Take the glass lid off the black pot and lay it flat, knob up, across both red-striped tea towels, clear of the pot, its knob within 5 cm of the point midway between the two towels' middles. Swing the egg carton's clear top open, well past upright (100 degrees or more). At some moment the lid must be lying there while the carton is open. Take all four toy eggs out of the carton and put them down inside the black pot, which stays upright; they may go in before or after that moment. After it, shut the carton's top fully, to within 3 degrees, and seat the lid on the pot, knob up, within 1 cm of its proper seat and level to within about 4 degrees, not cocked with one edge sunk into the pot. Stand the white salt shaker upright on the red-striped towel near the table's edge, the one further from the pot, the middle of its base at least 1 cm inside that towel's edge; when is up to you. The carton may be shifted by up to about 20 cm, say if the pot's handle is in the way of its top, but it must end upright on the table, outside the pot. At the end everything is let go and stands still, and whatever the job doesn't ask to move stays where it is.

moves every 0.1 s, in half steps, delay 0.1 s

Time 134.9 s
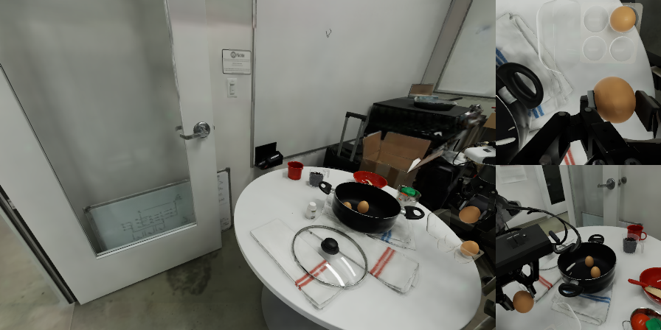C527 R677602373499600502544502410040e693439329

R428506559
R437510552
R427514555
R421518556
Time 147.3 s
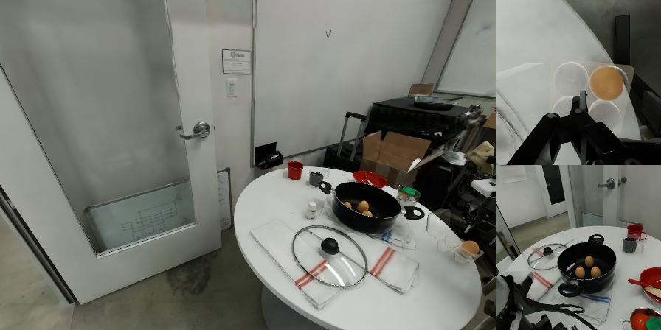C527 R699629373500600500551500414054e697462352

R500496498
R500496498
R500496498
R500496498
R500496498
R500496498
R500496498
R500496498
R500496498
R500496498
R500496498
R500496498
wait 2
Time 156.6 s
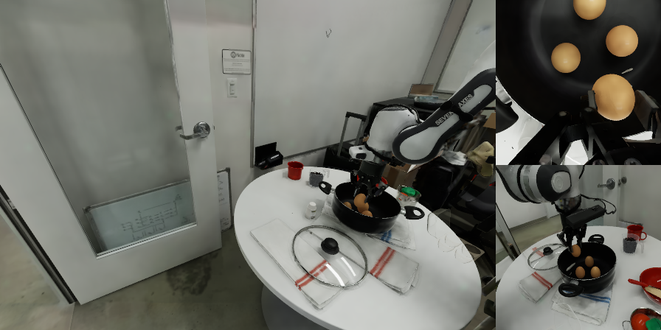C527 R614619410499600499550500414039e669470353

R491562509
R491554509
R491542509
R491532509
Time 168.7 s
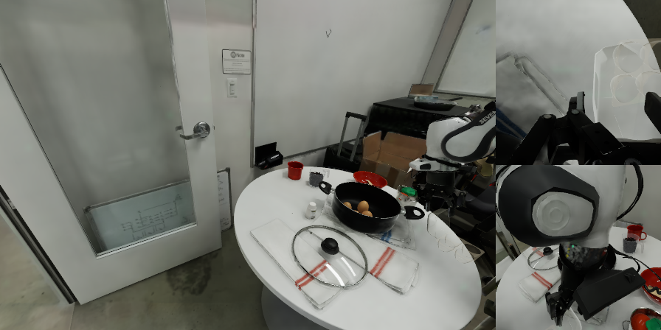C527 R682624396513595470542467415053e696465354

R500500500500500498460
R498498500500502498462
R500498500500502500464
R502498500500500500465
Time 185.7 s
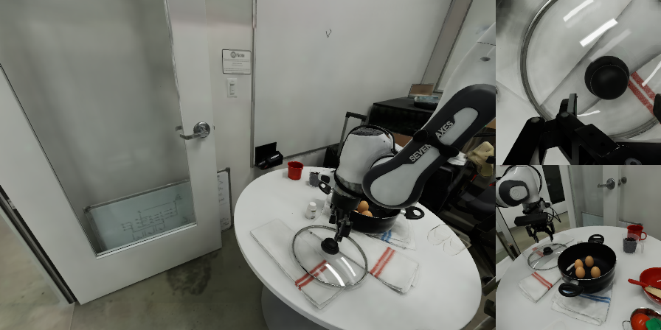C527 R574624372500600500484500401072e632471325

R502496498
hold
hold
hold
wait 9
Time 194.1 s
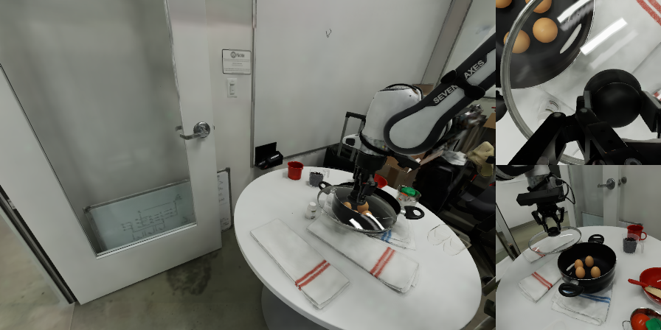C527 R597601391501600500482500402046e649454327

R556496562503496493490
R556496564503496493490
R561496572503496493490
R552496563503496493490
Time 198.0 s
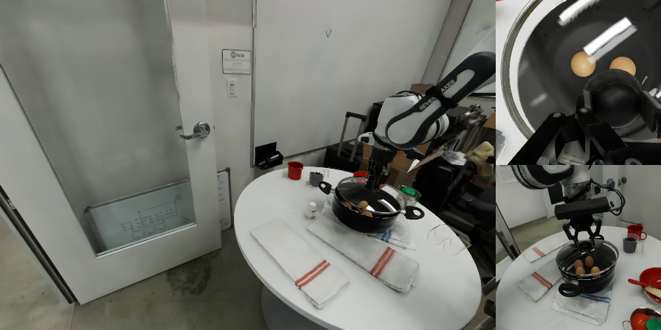C527 R628609419507600502484503401046e657462343

R495514509
R496510511
R496508511
R495508509
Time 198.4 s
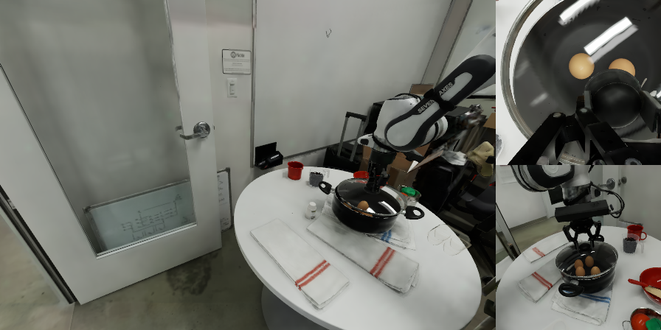C527 R628610418508600501484502401046e657463343

R497508509
R492508503
R488506498
R483504492
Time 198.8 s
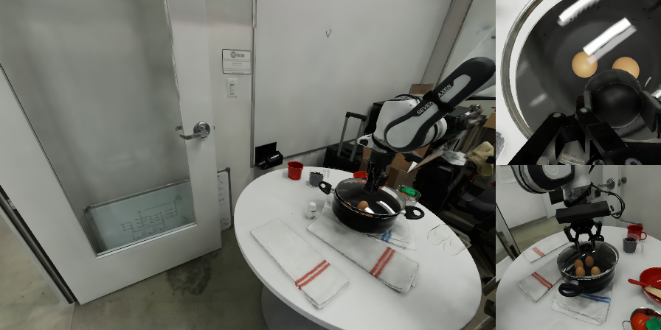C527 R627611419507600503484504401046e657464343

R480502491
R487500494
R487500494
R487500492
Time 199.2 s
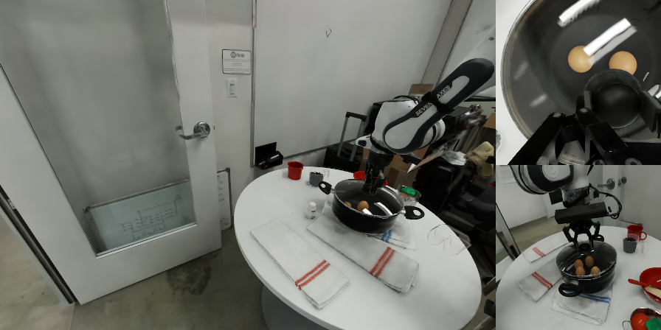C527 R625612418506600502483503401046e656465344

R489500494
R489500494
R489500494
R489498494
R489498494
R491498495502498500528
R495500497502498500528
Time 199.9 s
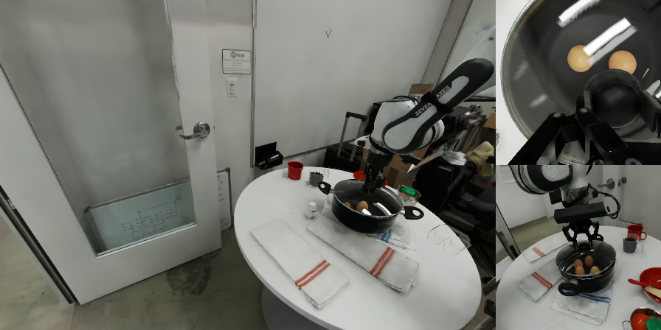C527 R624612418506600502483503401046e656465343

R500500498502500500528
R510502499500500498520
R516502498500502498511
R516502498
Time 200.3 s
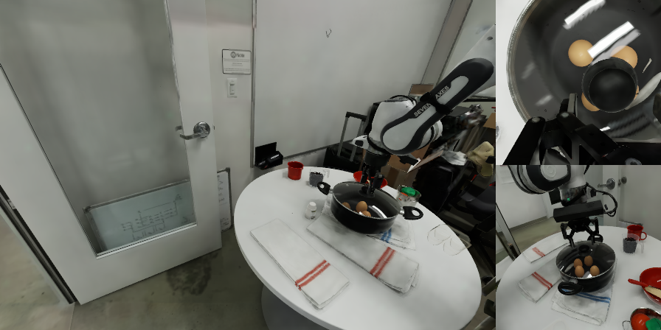C527 R621611418506600504484505401073e655465343

R512504496
R507504493
R503504491
R501502494
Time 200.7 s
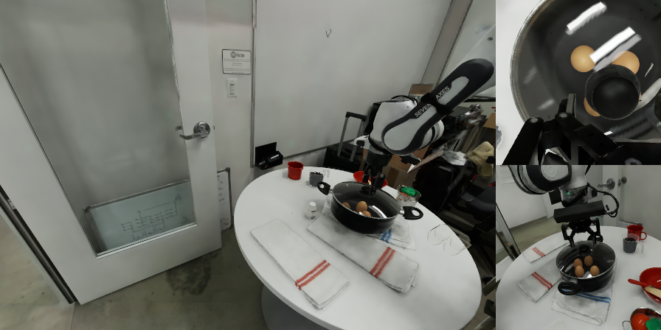C527 R623612418507600504484505401074e655465343

hold
hold
R496498499
R496498499
R496498499
R496498499
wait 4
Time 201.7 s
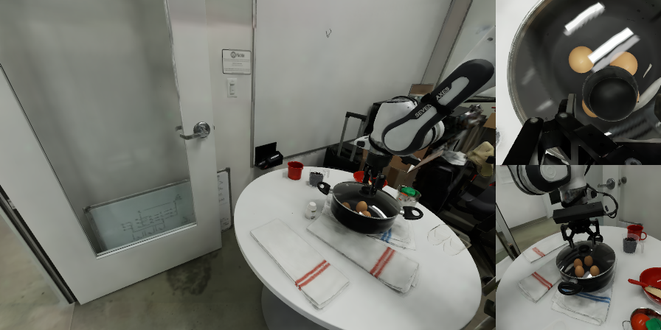C527 R623612418507600504483505401074e655464342

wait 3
R502480500498496500500
R502460500498494500500
R476438500496488503493
R453424499494482503493
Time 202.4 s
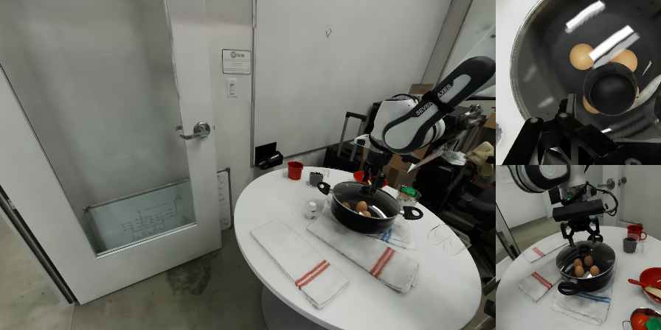C527 R622609418506600504484505401073e655463342

R431444496494480503495
R417470498494480501500
R411496503494482499500
R434512506495486497500
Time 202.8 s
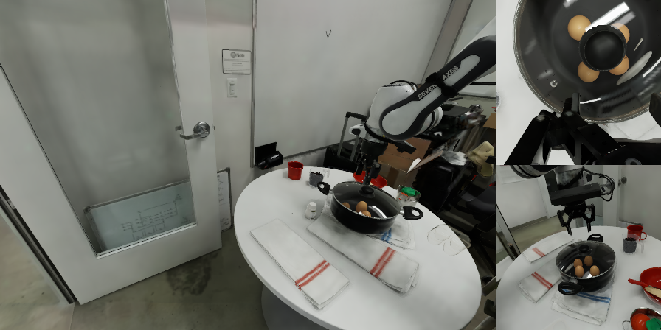C527 R612600417502600504491504400066e656459339

R431522512495486497500
R426526517495486497500
R414528521495486497500
R431526522497488496500
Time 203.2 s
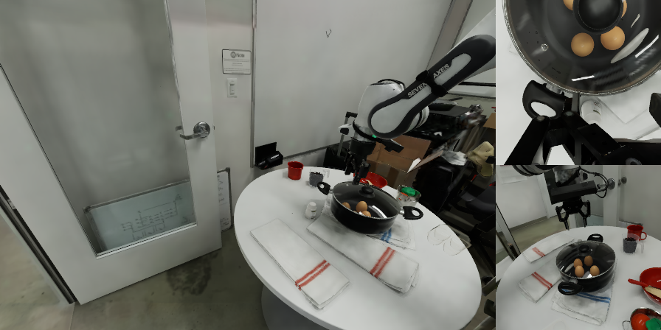C527 R600600415501600502496502400066e652462339

R427528523497486496500
R422530522497486496500
R412530521498484498500
R430528520497486496500
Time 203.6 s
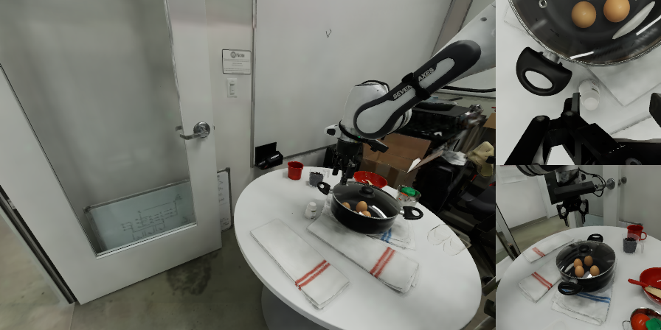C527 R588601416499600501501501400066e648467340

R438548521497488496500
R445564522497488496500
R449574524497488496500
R455572523499488496500
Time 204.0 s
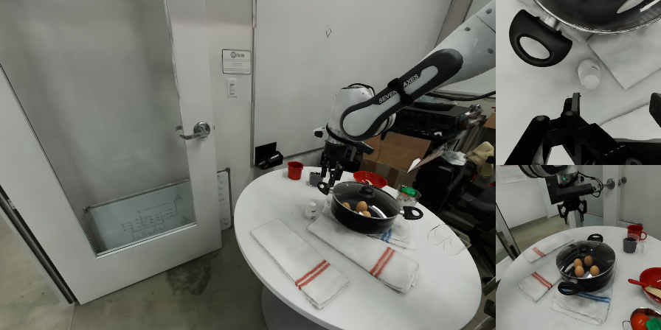C527 R578604416498600500505500400066e644474341

R471570521499490494500
R485564518499492494500
R495556519499494494500
R501550518501494494500
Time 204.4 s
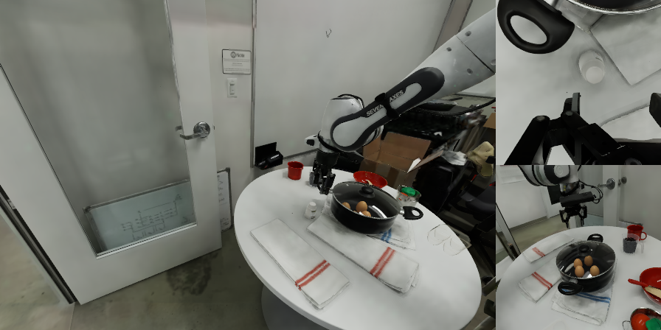C527 R573612416498600500507500400066e641483342

R502544516501494494500
R502540516501494494500
R502538516501494496500
R502538514501494496500
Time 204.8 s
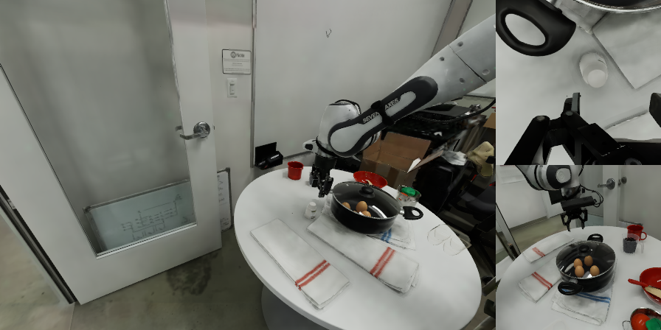C527 R573616417498600500508500400066e641487343

R502538514501494496500
R502532514501494496500
R502526514501494496500
R502522514501494496500
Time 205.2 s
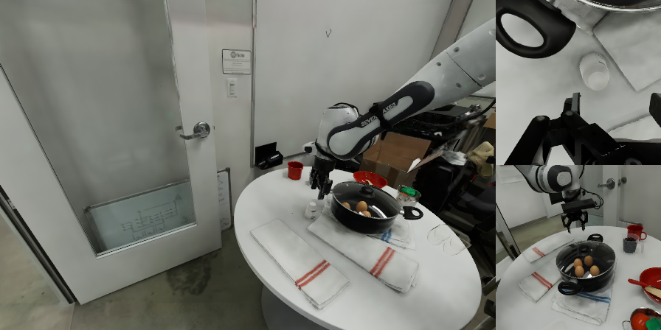C527 R573619417498600499508500400066e640489344

R504520514501494496500
R504520512501494496500
R506520511501494496500
R505518509501496496500
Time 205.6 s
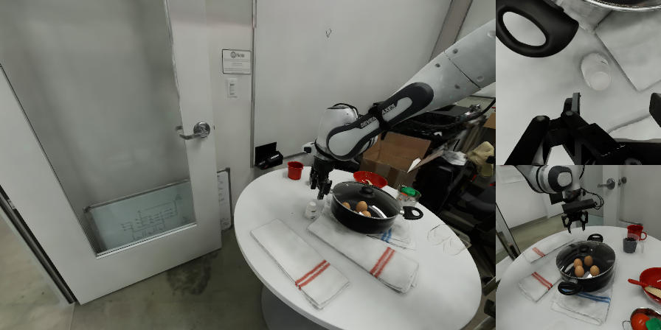C527 R572619417499600500508500400066e640490344

R505512507
R503506506
R503500506
R503496504
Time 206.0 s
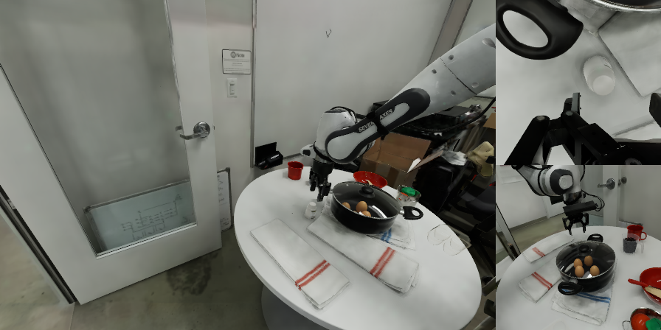C527 R572622418500600500510500400066e640492344

R504496501
R504496499
R504498497
R503498495
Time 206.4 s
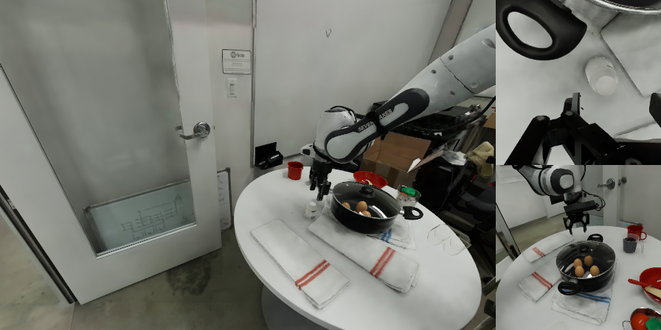C527 R573622419500600500510500400066e640493344

R501498496
R501498496
R501498496
R501498496
R501498496
R501498496
R501498496
R501498496
R502498498
R502496498
R500496498
R500496498
R500512502
R499530504
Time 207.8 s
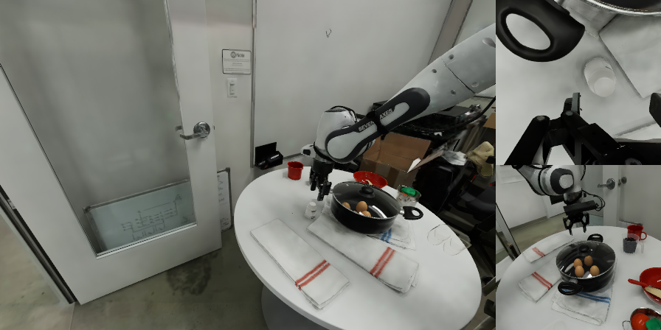C527 R573621418500600500510500400066e640493344

R499552506
R496568511
R494562515
R489562522
